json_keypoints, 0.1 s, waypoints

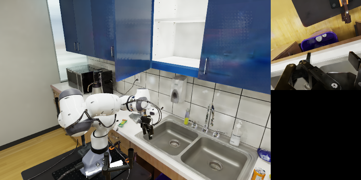R 259 -205 380, -1 -18 -98, 34 92 -17, 82. Camera -471 -833 1081, 65 67 -35, 72 -70 0
{"arm": {"points": [260.7, -183.1, 498.0, 242.1, -251.5, 388.7, 276.6, -157.6, 371.2]}}

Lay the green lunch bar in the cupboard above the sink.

{"arm": {"points": [310.5, -138.1, 430.1, 310.3, -218.1, 325.9, 332.3, -116.2, 302.4]}}
